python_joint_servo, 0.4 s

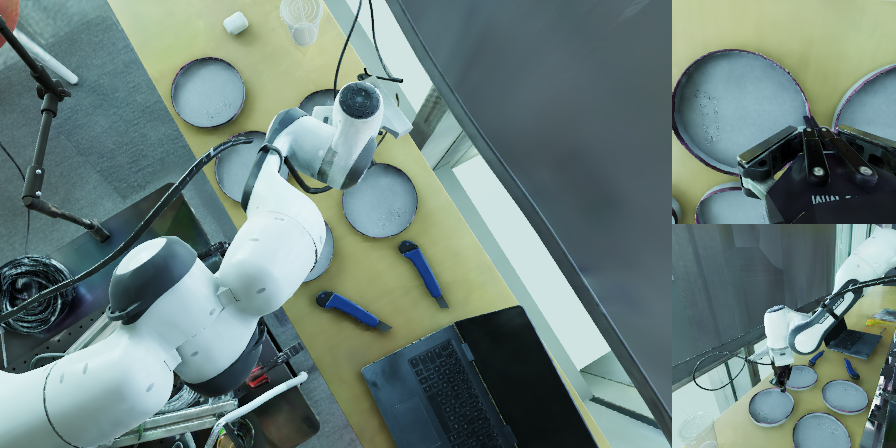R joints -6 74 31 -71 -42 134 -152, 691 201 25, 1 2 -100, 12 -99 -2, 2. Camera 500 -61 1185, 7 12 -99, 87 -49 0
arm.servo_j([-0.112, 1.284, 0.536, -1.241, -0.730, 2.345, -2.651])
arm.gripper.move(0.002)

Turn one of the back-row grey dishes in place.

arm.servo_j([-0.097, 1.300, 0.531, -1.219, -0.747, 2.324, -2.636])
arm.gripper.move(0.000)
